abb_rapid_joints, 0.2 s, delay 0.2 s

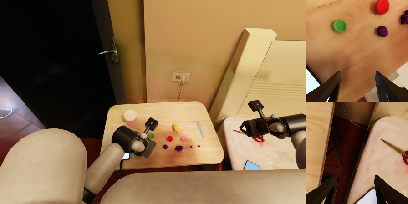R joints 22 42 23 -123 18 62 -29, 451 -386 114, 52 9 -85, 18 -98 1, 52. L joints 17 35 -26 -136 11 73 -1, 383 78 85, 36 -26 -90, -58 -82 0, 48. Torso joints 640. Base. Camera 62 61 702, 69 -2 -72, -2 -100 0
T_ROB_R: MoveAbsJ [22.4,42.2,23.3,-122.9,17.6,61.6,-28.6], vmax, fine, tool0;
T_ROB_R: g_MoveTo 51.6;
T_ROB_L: MoveAbsJ [16.7,34.6,-26.1,-135.7,11.4,72.9,-0.9], vmax, fine, tool0;
T_ROB_L: g_MoveTo 47.7;
Set_torso [640.0];
Set_base [0.0,0.0,0.0];

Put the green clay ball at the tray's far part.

T_ROB_R: g_MoveTo 51.9;
T_ROB_L: g_MoveTo 48.5;
Set_base [20.3,-3.0,0.6];
